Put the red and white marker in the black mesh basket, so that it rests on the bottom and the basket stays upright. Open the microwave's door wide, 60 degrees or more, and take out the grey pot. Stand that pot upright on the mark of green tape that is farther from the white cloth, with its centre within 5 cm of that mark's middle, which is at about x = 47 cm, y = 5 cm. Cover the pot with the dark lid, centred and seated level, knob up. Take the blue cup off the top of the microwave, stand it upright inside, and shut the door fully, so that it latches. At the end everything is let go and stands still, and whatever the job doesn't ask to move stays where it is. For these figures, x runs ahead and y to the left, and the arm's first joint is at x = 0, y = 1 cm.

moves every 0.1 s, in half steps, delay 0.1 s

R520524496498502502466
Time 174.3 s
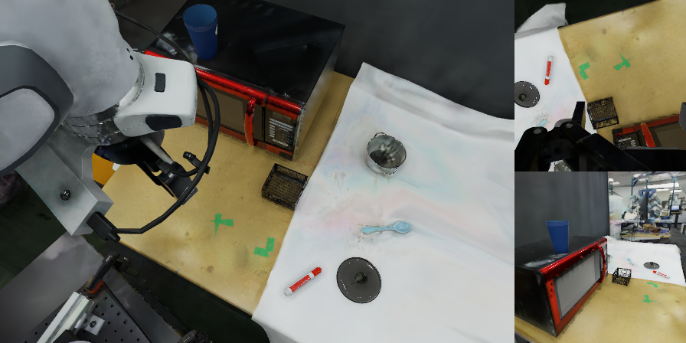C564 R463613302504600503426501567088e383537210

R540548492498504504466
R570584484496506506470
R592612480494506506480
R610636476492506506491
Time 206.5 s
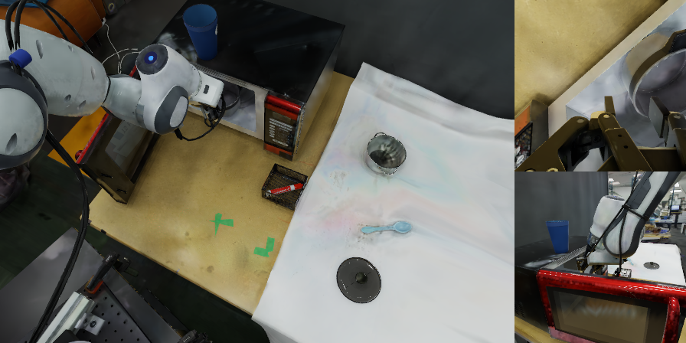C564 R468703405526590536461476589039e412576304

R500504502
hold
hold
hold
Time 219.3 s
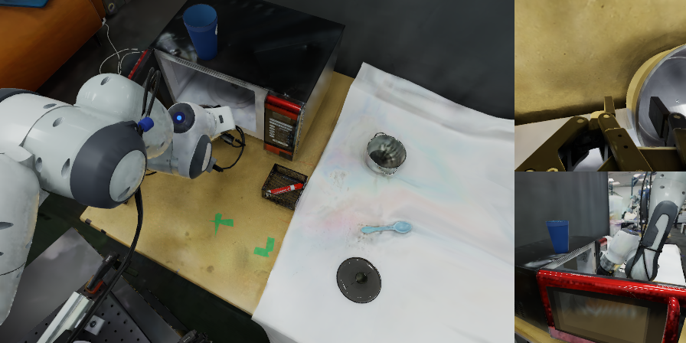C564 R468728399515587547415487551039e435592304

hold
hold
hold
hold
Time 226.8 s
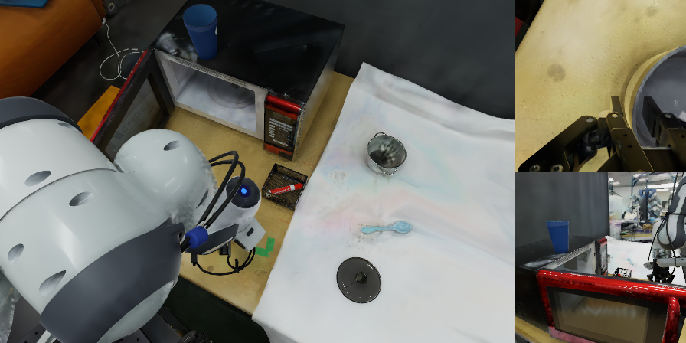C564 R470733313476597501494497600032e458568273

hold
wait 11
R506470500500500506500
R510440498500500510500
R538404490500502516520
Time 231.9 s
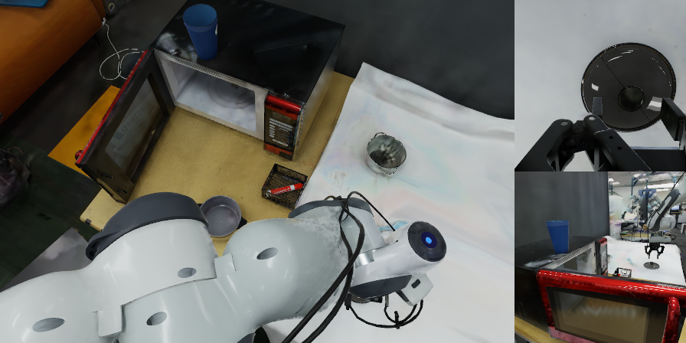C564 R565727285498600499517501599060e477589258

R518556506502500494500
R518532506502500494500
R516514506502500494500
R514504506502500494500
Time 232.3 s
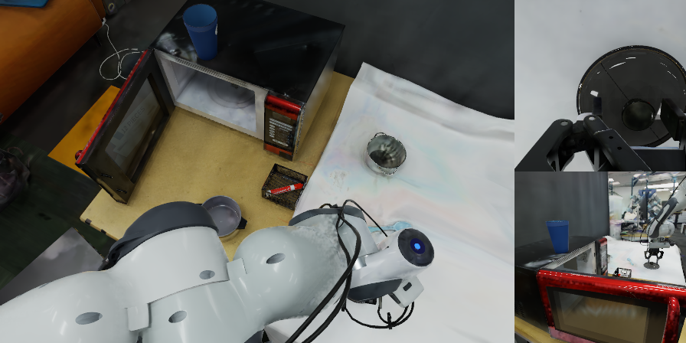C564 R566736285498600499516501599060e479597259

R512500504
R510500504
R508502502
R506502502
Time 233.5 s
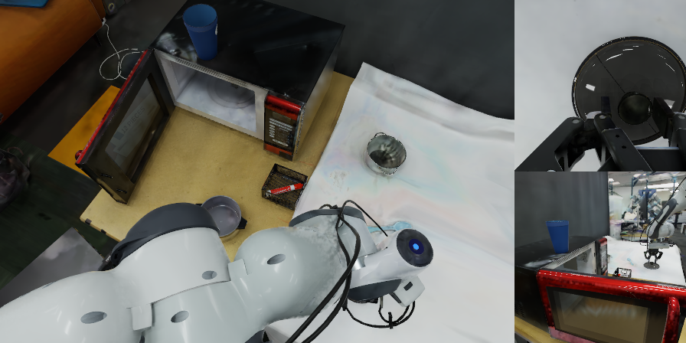C564 R568736285501600500516500599040e479598259

R496500500500500502465
R496500500500500502468
R496500500500500502468
R496500500500500502468
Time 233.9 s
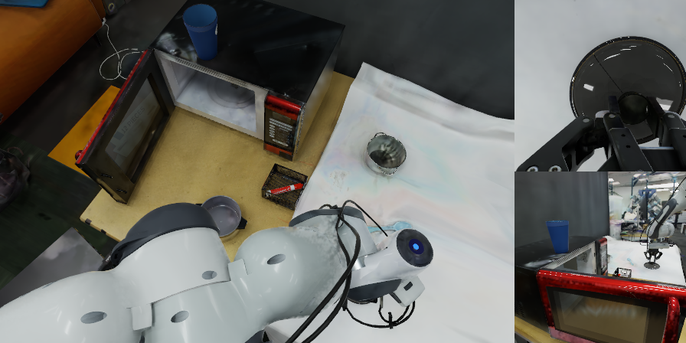C564 R568736285501600500517500599032e479597259

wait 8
R492472502500498500490
R488444504500496500490
R452414518500482500490
R418390532500470500490
R374396548500454500490
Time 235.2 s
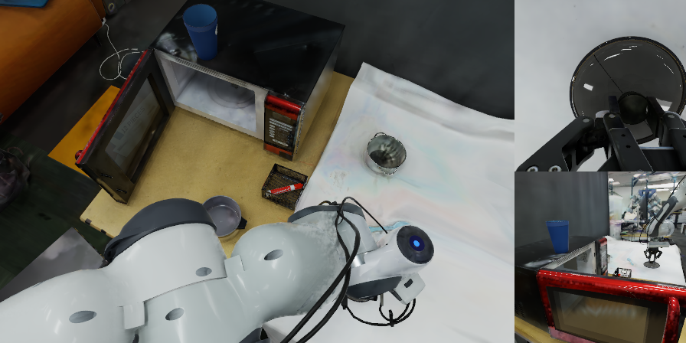C564 R565732287500600500513500599032e478593259

R344412558500446498490
R326432560500438496490
R320446556500436496490
R322450554500434494490
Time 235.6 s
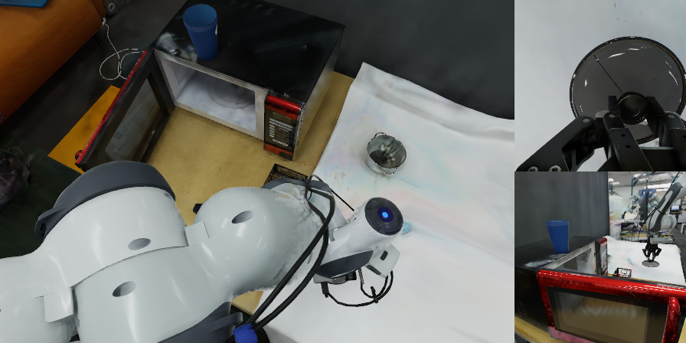C564 R545723298497600501487499599032e470577262

R328450554500434494490
R334448556500432492490
R336448558502432492490
R340450562504432492490
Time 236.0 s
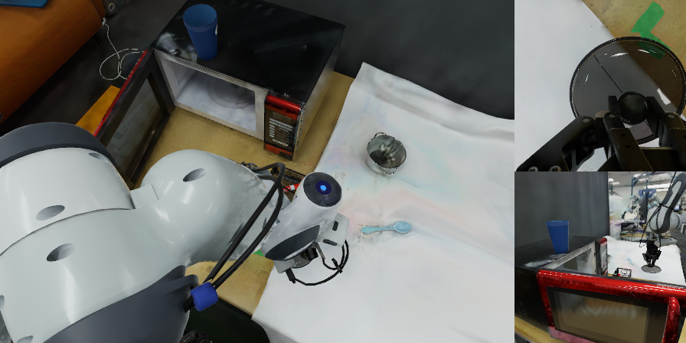C564 R519720307496600499456499590032e461566266

R342452562504434492490
R346454562504434492490
R350456564504434492490
R360458564506436492490
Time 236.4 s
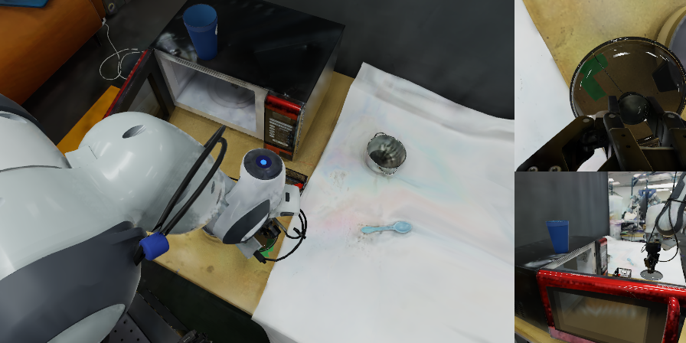C564 R494717317496600498430499571032e452559269

R368462562506440492490
R398482552506452494490
R424502542506460494490
R460516530508474494490
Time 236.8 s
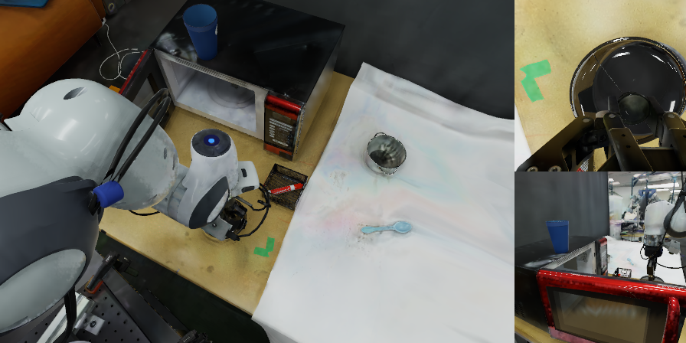C564 R473715325497600497414499550032e444555273

R488526520508482494490
R506522516508490494490
R512516516508492494490
R514506520508494494490
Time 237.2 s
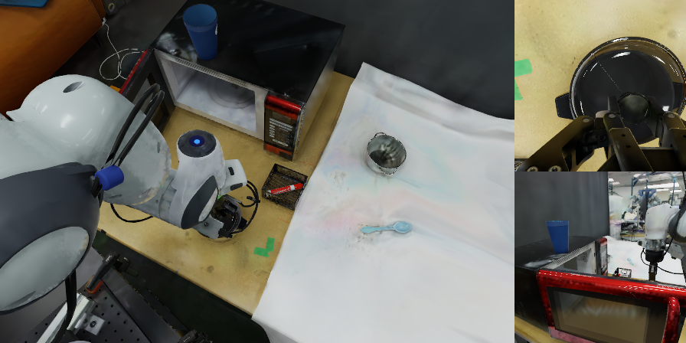C564 R468718325497600497410499544032e443556276

R512498524508494494490
R512496524508494494490
R512496524508494494490
R510496520506496496490
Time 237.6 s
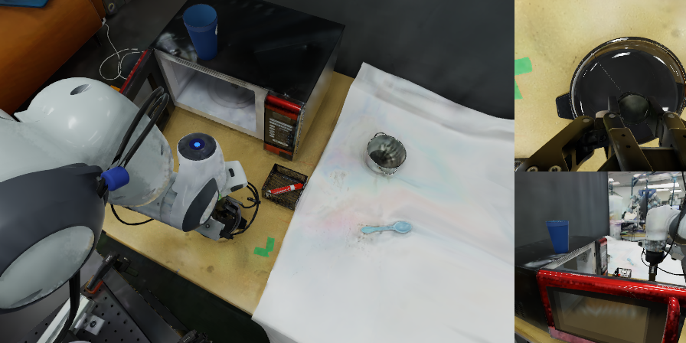C564 R468719326498600498410499543032e443557276

R506498514
R504500508
R500502504
hold
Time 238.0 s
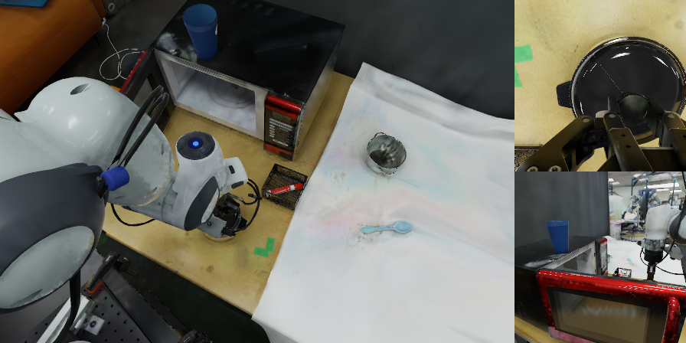C564 R469718328500600500409500541032e443557276

hold
hold
hold
hold
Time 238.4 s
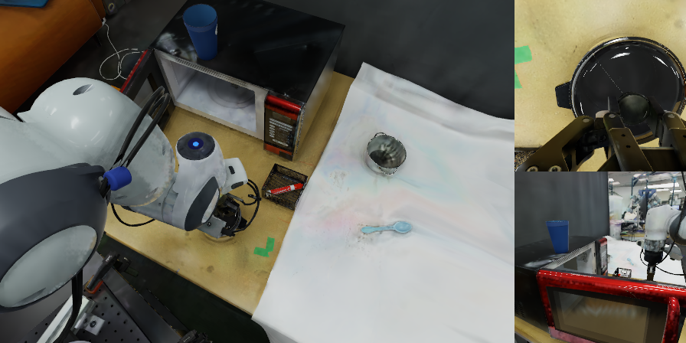C564 R469719328500600500409500542032e443558276

hold
R502504502
R504508502
R504510502
R504512500
R502516500
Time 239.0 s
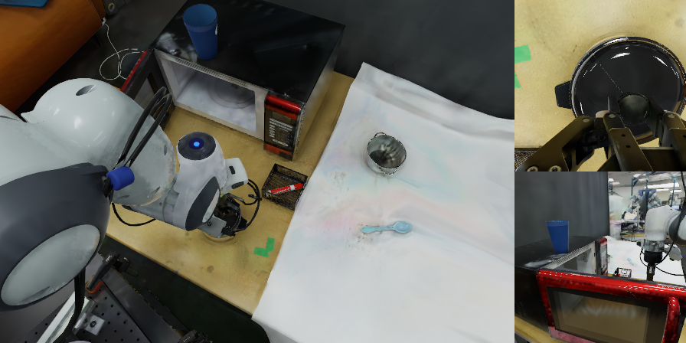C564 R469719328499600500409499542032e444558277

R502516500
R502518500
R502516500
R504514500
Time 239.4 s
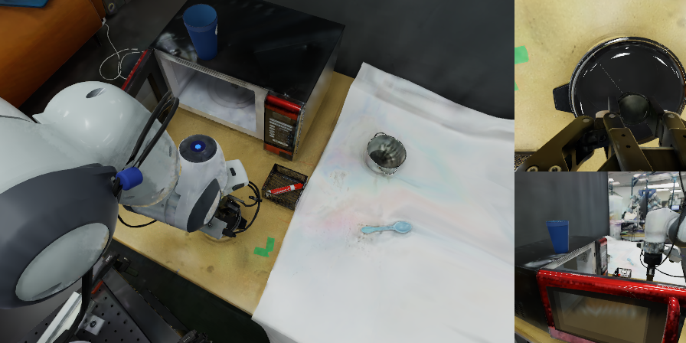C564 R469721328499600500409499542032e445560278

R504510502
R504508504
R504506506
R504504506
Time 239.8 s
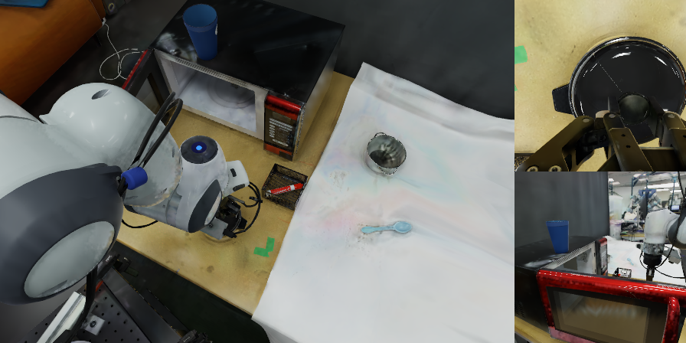C564 R470722329499600500409499542032e445561278

R502504502
hold
hold
hold
R500502500498500500523
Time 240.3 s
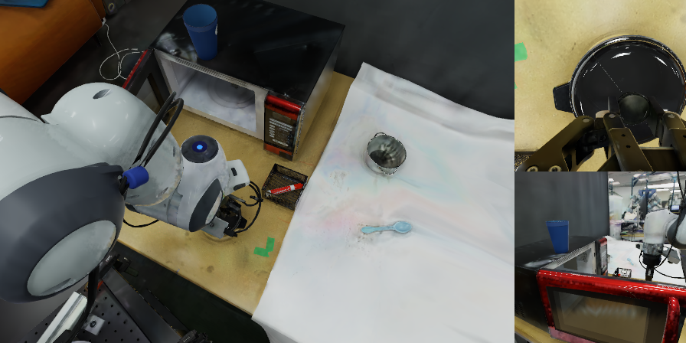C564 R470723329499600501409499542032e445561279

R500502500498500500523
R500502500498500500523
R500502498498500500515
R500500498498500500505
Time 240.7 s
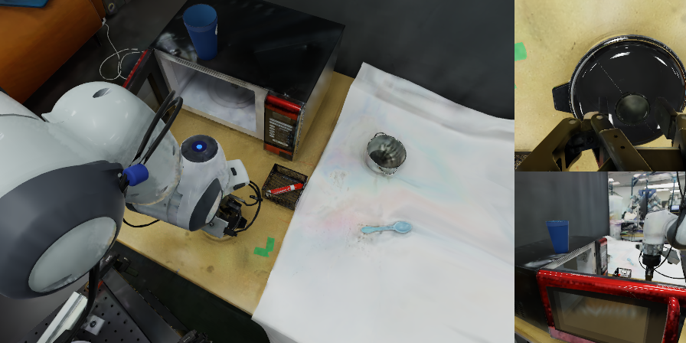C564 R470723329500600500409499542052e445561279

hold
R500496498
R500496498
R500496498
R500496498
R500496498
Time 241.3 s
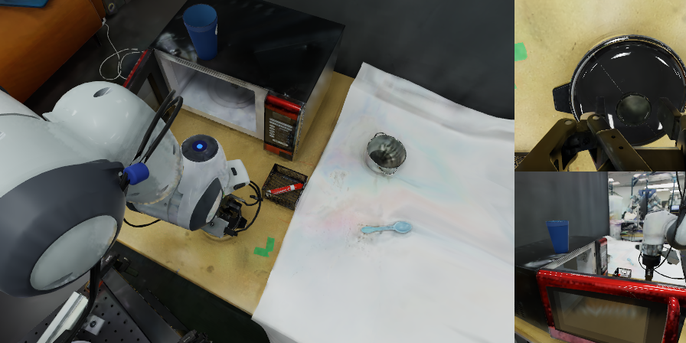C564 R470723329500600500409500542055e445561279

hold
hold
hold
hold
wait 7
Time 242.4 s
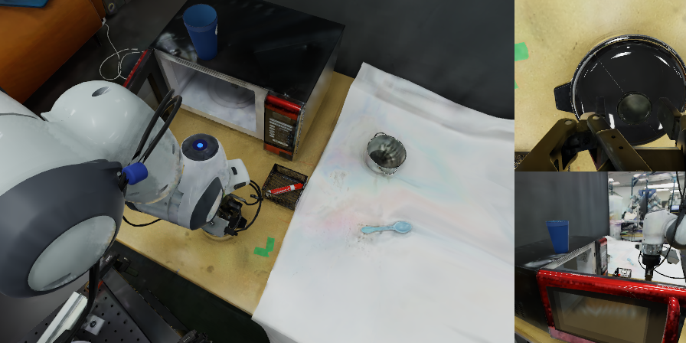C564 R471723329500600499409500542055e445561279

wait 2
R496470498
R496440500
R490394520508500498534
R486358540516498496534
R474346572526498492531
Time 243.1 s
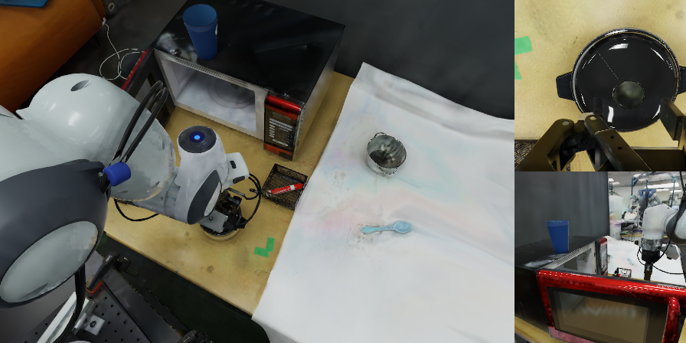C564 R470715332501600501409500541063e442556276

R466350596534494488521
R458362612538492486511
R456372624542494486500
R458378628544494486500
